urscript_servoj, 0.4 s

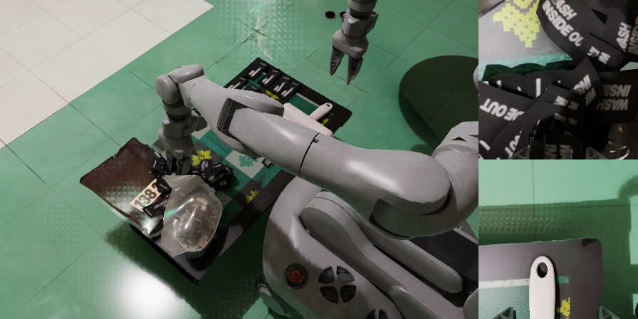R joints 77 -62 -154 -112 -150 32 -49, 434 -358 171, 0 -1 -100, -100 2 0, 54. L joints -37 10 134 -44 -37 21 -59, 612 207 76, 1 13 -99, -100 9 0, 34. Camera 21 623 1163, 37 -43 -82, -75 -66 2
servoj([1.3464, -1.0896, -2.6903, -1.9545, -2.6221, 0.5624, -0.8586]) # right
rq_move(141) # right
servoj([-0.6473, 0.1809, 2.3401, -0.7596, -0.6470, 0.3582, -1.0299]) # left
rq_move(184) # left

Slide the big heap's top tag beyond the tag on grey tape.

rq_move(138) # right
servoj([-0.6769, 0.1887, 2.2953, -0.9078, -0.7019, 0.4572, -0.9296]) # left
rq_move(193) # left
